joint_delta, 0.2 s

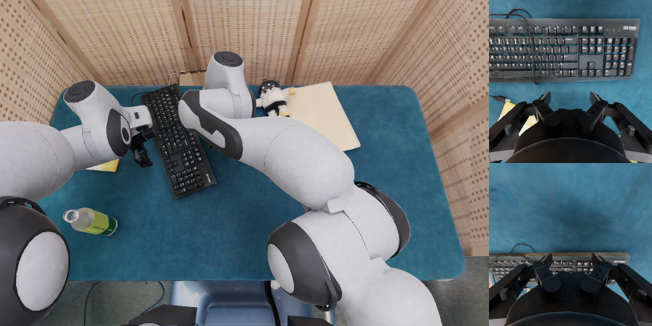R joints 18 57 15 -68 6 124 41, 641 163 59, -14 26 -95, -89 -46 0, 81. L joints 9 25 2 -122 -11 146 39, 561 350 64, 1 -9 -100, -89 -45 3, 85. Camera 241 4 854, 36 3 -93, 8 -100 0

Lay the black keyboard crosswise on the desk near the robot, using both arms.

R504513500529499474501500 L487508510499511523474501
